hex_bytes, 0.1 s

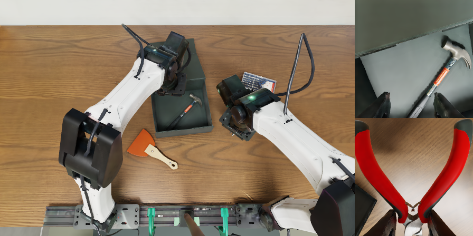R 192 686 206, 13 99 11, 77 -3 -63, 29. L -14 672 333, 13 97 20, 98 -10 -17, 34. Camera 789, 0 94 33, 100 0 0

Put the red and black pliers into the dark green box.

7E97657D3816805774FFF82B7A17FA8187F671995C
